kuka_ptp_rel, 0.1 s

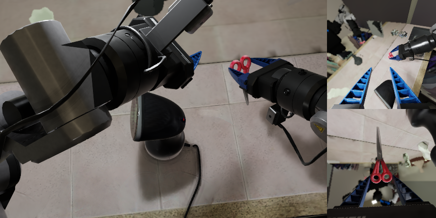R joints 53 -116 -63 -115 80 -28 -71, 500 -250 302, 70 36 -62, -37 92 12, 62. L joints -113 44 -35 -86 -97 -84 -107, 438 -86 517, 55 -60 -59, -80 -58 -16, 48. Camera 144 -16 983, 36 -4 -93, -11 -99 0

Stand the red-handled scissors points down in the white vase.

R: PTP_REL {A1 -0.05, A2 0.05, A3 -0.06, A4 -0.13, A5 0.43, A6 0.11, A7 0.10}
R: GRIP(21.2)
L: PTP_REL {A1 -0.27, A2 -0.16, A3 -0.05, A4 0.01, A5 0.01, A6 0.09, A7 -0.03}
L: GRIP(45.1)
